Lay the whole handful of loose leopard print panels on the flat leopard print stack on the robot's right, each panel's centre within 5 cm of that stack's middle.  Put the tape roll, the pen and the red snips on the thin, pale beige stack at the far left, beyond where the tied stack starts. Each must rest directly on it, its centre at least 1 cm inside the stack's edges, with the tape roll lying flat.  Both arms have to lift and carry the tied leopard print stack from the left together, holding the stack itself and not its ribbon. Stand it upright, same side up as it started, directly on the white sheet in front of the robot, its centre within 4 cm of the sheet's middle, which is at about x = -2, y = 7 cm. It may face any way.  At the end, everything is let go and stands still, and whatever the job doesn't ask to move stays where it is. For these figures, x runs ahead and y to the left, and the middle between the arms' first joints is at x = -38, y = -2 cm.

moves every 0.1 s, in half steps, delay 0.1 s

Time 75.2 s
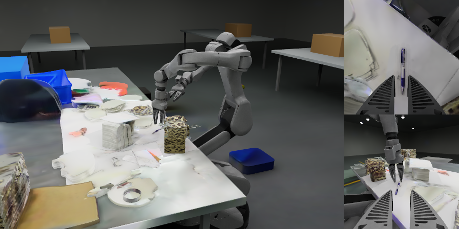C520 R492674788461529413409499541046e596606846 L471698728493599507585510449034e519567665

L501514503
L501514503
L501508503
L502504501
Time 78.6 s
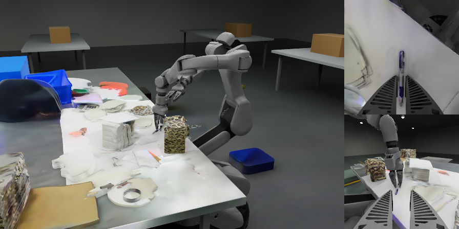C520 R492674788461529413409499541046e596606846 L472707729493599507586510450019e518575667

L500500500500500500493
L500500500500500500494
L500500500500500500495
L500500500500500500495
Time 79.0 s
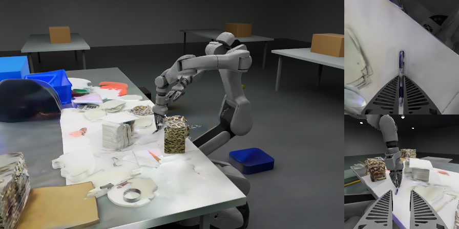C520 R492674788461529413409499541046e596606846 L472707729493599507586510450006e518575667

L500500500500500500495
L500500500500500500495
L500500500500500500495
L500490500500500500506
L500480500
L500444500
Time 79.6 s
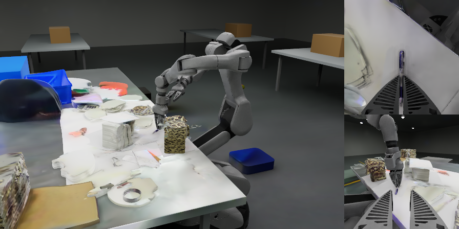C520 R492674788461529413409499541046e596606846 L472706729493599507586510450006e518574667

L501414498
L497440497
L496478494
L501498496
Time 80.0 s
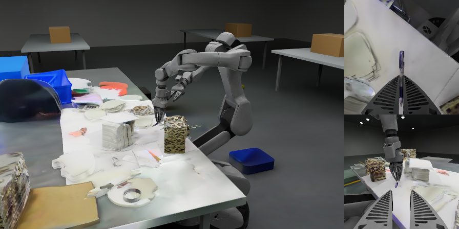C520 R492674788461529413409499541046e596606846 L472695729492599507586510450006e519567665

L503498499
hold
hold
hold
hold
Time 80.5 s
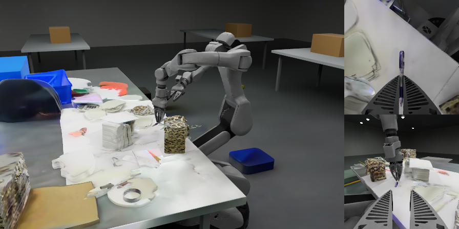C520 R492674788461529413409499541046e596606846 L472695729492599507586510450006e519566664

hold
L493458491
L483418483
L468400471
L464404459502498505500
L465428449504496508500
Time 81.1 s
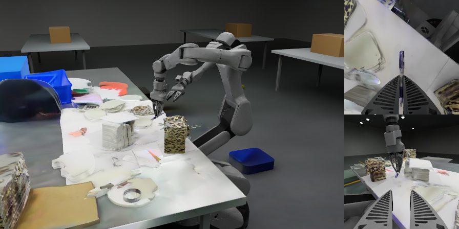C520 R492674788461529413409499541046e596606846 L469680725493599507586510450006e522558660

L470452442504496508500
L473464441504496506500
L472470437504496508500
L469476433503494510500
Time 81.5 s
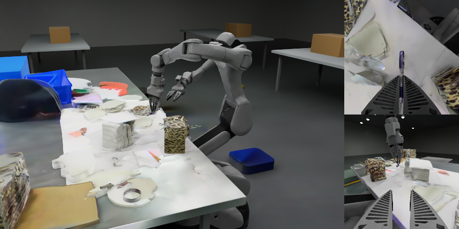C520 R492674788461529413409499541046e596606846 L464670714488599509587515453006e526552649

L471478434503494510500
L472480432504494508500
L474482431504492508500
L474484431504492508500
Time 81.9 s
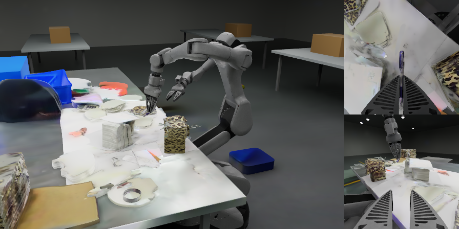C520 R492674788461529413409499541046e596606846 L459666700483598510588520458006e531550639

L477486430504490508500
L479490429502488505500
L481492429502486505500
L481494429500484504500
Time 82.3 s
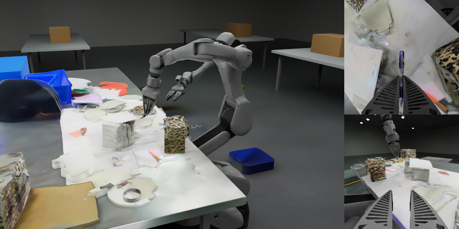C520 R492674788461529413409499541046e596606846 L456665686479597511591524465006e537549630

L485496426500484504500
L485498424500482504500
L486500422499482502500
L488502423499480502500
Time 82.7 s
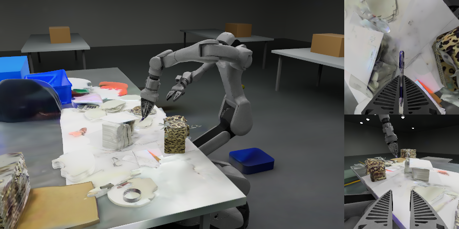C520 R492674788461529413409499541046e596606846 L454664672476597509594526476006e542550624

L487502425499480502500
L490504424499482502500
L490504422499482504500
L490504422499482504500e521518472
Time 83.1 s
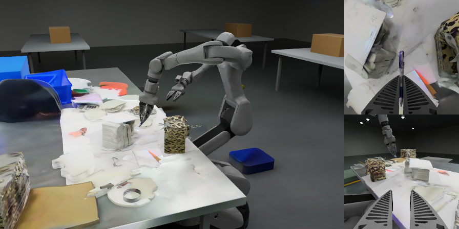C520 R492674788461529413409499541046e596606846 L453665657475597506596526488006e546551619

L492506423499482502500e521522472
L500516425500482500500
L500516425499482502500
L500516423499484502500
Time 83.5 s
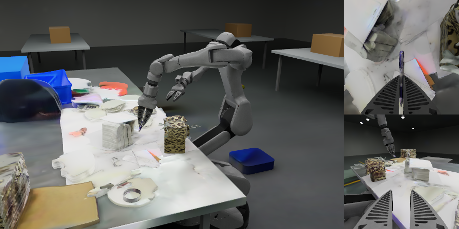C520 R492674788461529413409499541046e596606846 L453667643473596503596527500006e550554615

L501516422499484502500
L502518426499486502500
L503520429499488502500
L505522427499488502500
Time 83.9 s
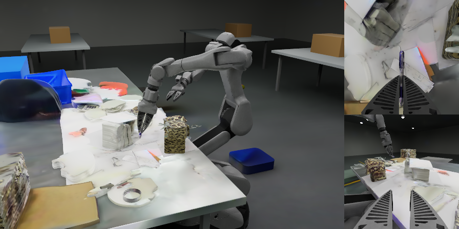C520 R492674788461529413409499541046e596606846 L454670628472596499596528510006e554556611

L505522427499486502500e523526479
L505522427499486502500e523528479
L512528426499486502500
L512526428499488502500
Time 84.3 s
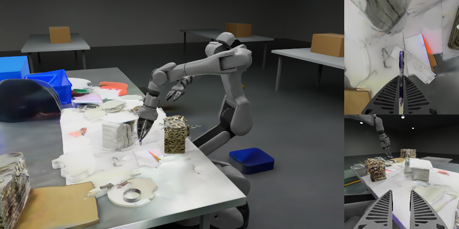C520 R492674788461529413409499541046e596606846 L455673614471596496594529519006e557560607

L507522428499488502500
L508522426499488502500
L510524427499488502500
L510524427499488502500
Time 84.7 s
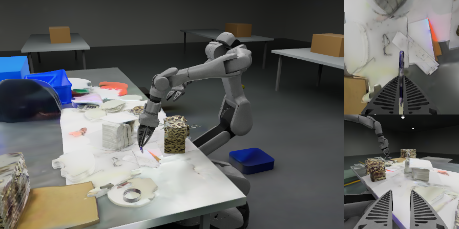C520 R492674788461529413409499541046e596606846 L457677600470595494591531527006e561563605

L508524426497488501500
L510524427497488501500
L509524429499488502500e507528492
L510526427500488500500e505530493
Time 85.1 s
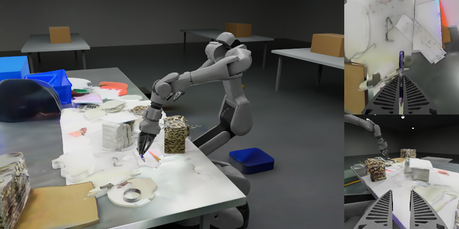C520 R492674788461529413409499541046e596606846 L458680586469595491588532535006e562566604

L515532429500488500500
L515532429498488499500
L509526429497488501500
L505524434499490502500
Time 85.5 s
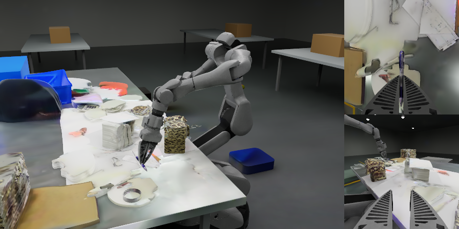C520 R492674788461529413409499541046e596606846 L461685571470594487584533542006e562571603

L507534441502492501500
L507546445500494500500
L504542459500496500500
L504548472
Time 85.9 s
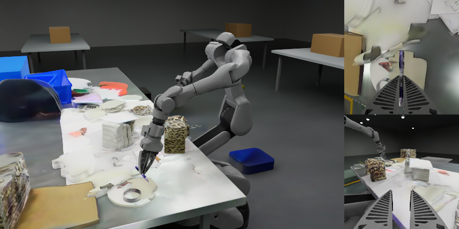C520 R492674788461529413409499541046e596606846 L463692559470594485581534547006e559575604

L501556473
L504552484
L501538496e492530504
L499522502e500520500
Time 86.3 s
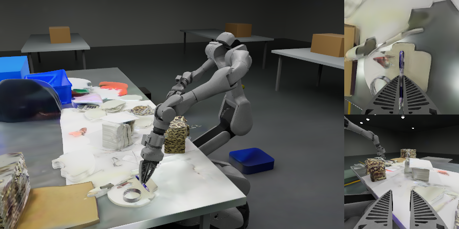C520 R492674788461529413409499541046e596606846 L463700554469594485581534548006e555580606

L508522501
L504510501498500499517
L499504502498500499517
L501502496498500499511
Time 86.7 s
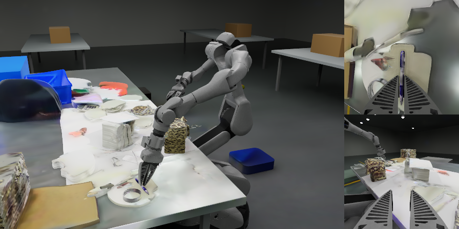C520 R492674788461529413409499541046e596606846 L463702555469594486581534548015e555582606

L502502494
L501502496
hold
hold
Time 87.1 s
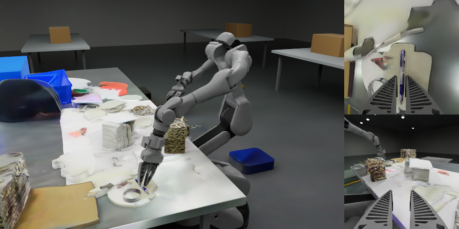C520 R492674788461529413409499541046e596606846 L463702554469594485581534548021e556582605

L500476500
L500452500
L503420499
L505402498
L505388498499500502509
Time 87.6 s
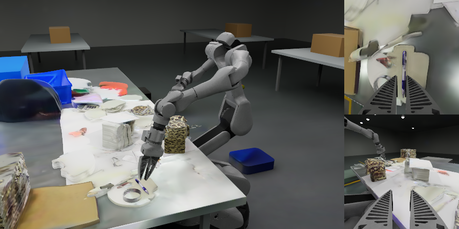C520 R492674788461529413409499541046e596606846 L464693555470594485582533548021e559577604

L505384498499500502509
L501426496499498502505
L497470497
L500492500
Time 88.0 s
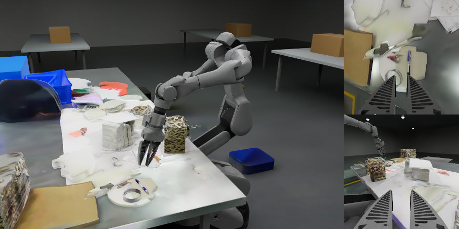C520 R492674788461529413409499541046e596606846 L465676555470594485581534548029e565570602

L501496498
L501496498
L501496498
hold
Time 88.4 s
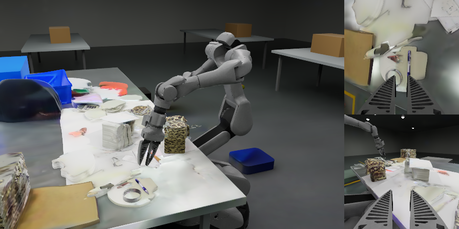C520 R492674788461529413409499541046e596606846 L465676555470594485581534548029e565570602

hold
hold
hold
hold
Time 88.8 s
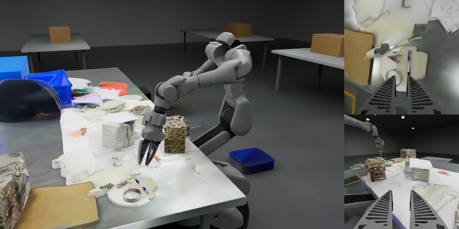C520 R492674788461529413409499541046e596606846 L465675555470594485581534548029e565569602

hold
hold
hold
hold
